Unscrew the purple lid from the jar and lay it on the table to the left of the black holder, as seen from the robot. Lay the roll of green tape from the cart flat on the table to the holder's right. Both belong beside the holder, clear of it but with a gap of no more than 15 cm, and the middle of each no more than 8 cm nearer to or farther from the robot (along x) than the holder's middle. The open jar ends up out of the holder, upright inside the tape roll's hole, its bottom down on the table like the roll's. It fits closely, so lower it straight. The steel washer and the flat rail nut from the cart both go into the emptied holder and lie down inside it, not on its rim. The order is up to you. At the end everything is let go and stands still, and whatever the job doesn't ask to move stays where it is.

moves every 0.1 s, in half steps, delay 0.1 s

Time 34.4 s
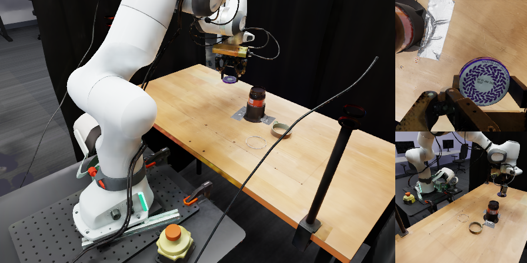C535 R534640542499600501406498534066e488528441

R514604517498510498490
R514598517498508498490
R512574517500506498490
R512566517500506498490
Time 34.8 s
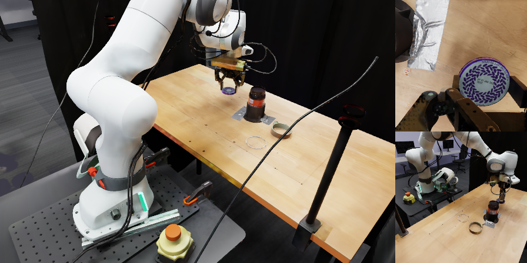C535 R534654543498600501408498538066e491534444

R512558515498506496490
R511554513498504496490
R511542513
R511538513
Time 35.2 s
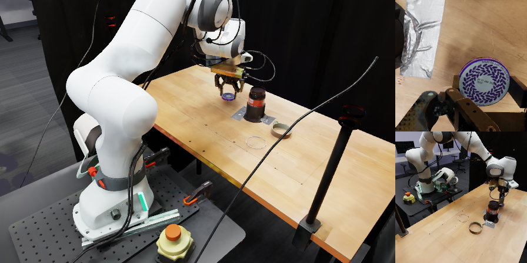C535 R534661543498600501409498541066e492538446

R511536513498502496490
R511534511
R511532511
R511532511498502498490
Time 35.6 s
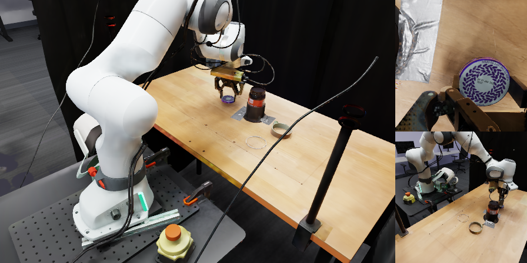C535 R534664543498600501409498541066e492540447

R511532511
R511534511498504496490
R511532511
R511528511
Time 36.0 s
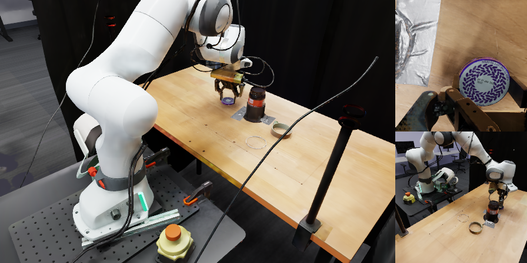C535 R534667543498600501410498543066e493541448

R509522511
R511516511
R511514509
R511514509
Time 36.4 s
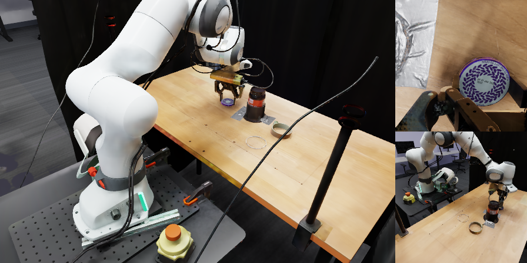C535 R534668543498600501410498543066e493542449

R511516507
R507514507
R505512506
R502506504
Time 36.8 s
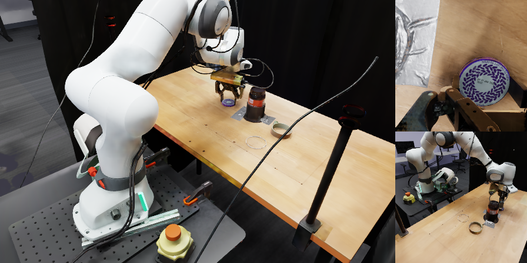C535 R535669544500600501410499543066e492543450

hold
hold
hold
R500502496
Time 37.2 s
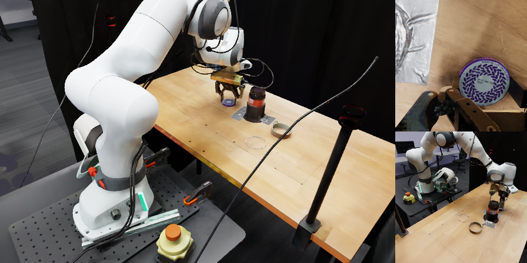C535 R535669545500600501410500543066e492544450

R500500496500500502523
R500498496500500502523
R500498496500500502523
R500494498500500502515
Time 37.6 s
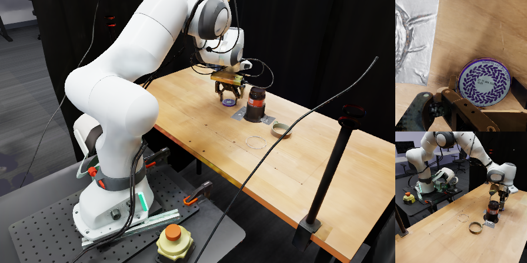C535 R535670545500600501410500543077e492545450

R498462498500500502506
R498430498
R496404496
R491384493
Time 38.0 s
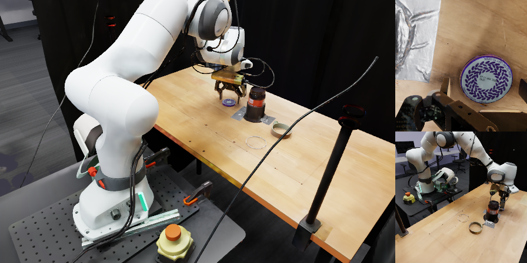C535 R536668545501600501410500544088e492544450

R487376489
R481376488500502504500
R478380484501506506500
R476384482501510508500
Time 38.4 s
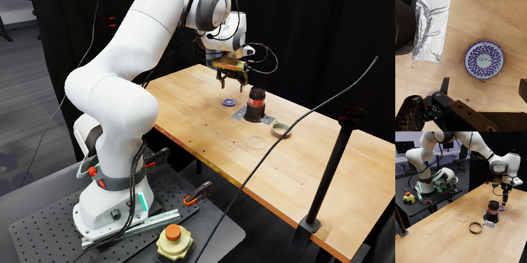C535 R538653547503600500410502544088e490538448

R479386476501514508500
R483388472501516508500
R494394460501516508500
R505402449501516508500
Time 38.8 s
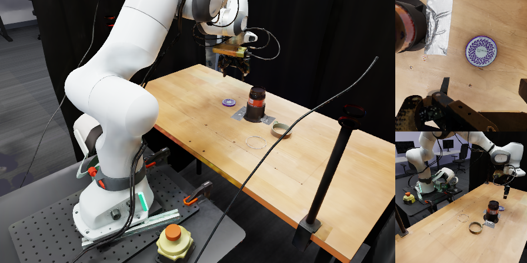C535 R539638546503600500413503549088e488531444

R519420434501516508500
R528436423501516508500
R533456414501516508500
R533470408501514508500
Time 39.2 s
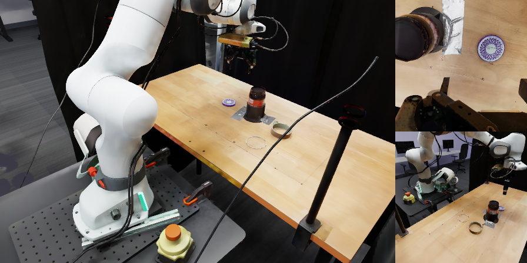C535 R546628540503600500417503556088e488526440

R533480408501514508500
R531482408503514508500
R533486412503512508500
R533486414505510506500
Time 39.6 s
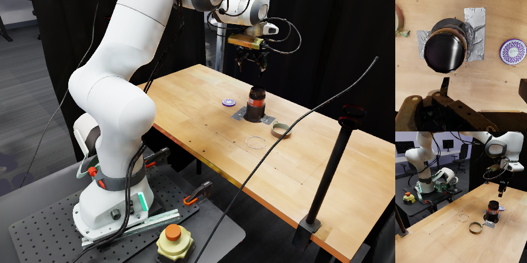C535 R555627529502600498423503564088e490524435

R526508425505506506500
R519528436507502505500
R502544460508498503500
R490552477508496503500
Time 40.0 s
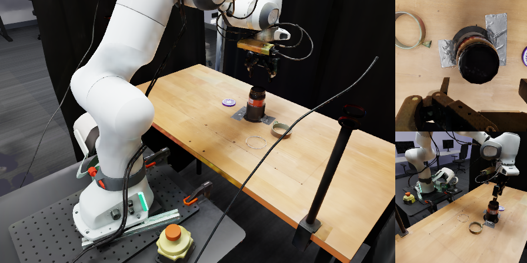C535 R563630518501600497426503567088e492523432

R483550490508496503500
R482548498506496503500
R484542500506496503500
R488534499506496503500
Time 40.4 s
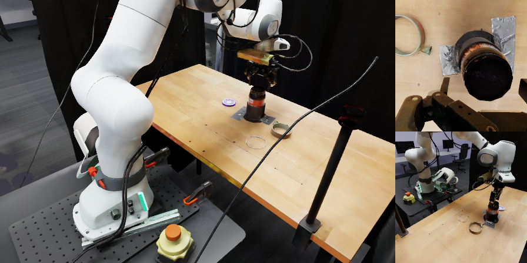C535 R563638516501600497426502567088e493524432

R490528499508496501500
R490516499508496501500
R490510499506496501500
R490508497506496501500
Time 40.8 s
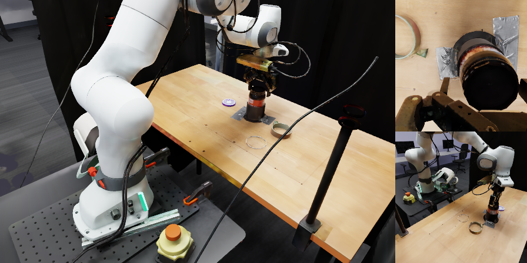C535 R563643516500600498426502567088e495526433

R490510499506496501500
R492514499506496501500
R492514499506496501500
R492510499506496501500
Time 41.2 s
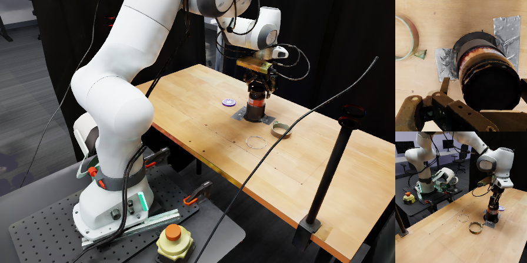C535 R563645516500600498426501567088e495527434

R492502499506496501500
R492498499506496501500
R492494499506496501500
R492494499506496501500
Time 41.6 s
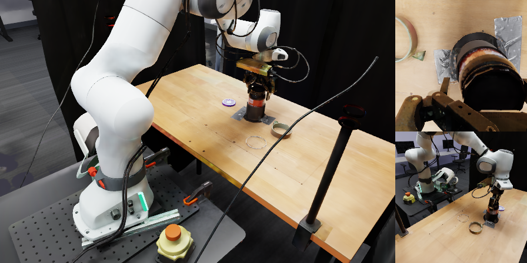C535 R562647516500600498426501567088e495528434

R492494499506496501500
R490494497506498501500
R489494495
R491490493
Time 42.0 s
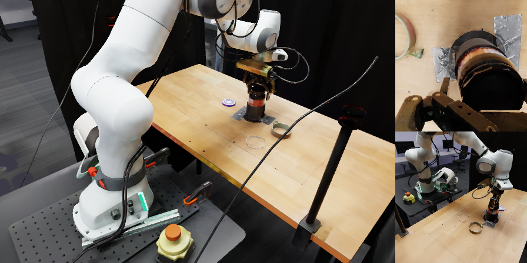C535 R562647517500600500425500566088e495527434

R493490493
R494490497
R496494498
hold
